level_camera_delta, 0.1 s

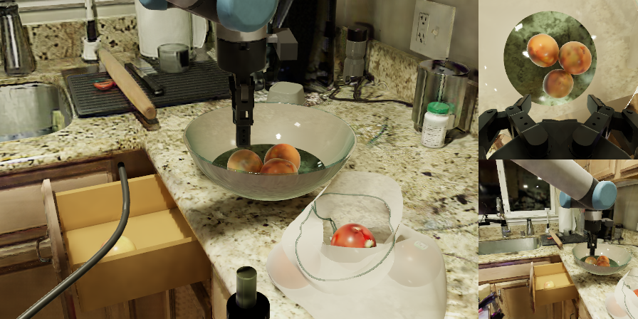R 3 373 824, -1 100 -1, 7 -1 -100, 85. Camera 488, 0 46 89, 100 0 0

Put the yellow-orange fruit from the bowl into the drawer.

R507501501501498499501
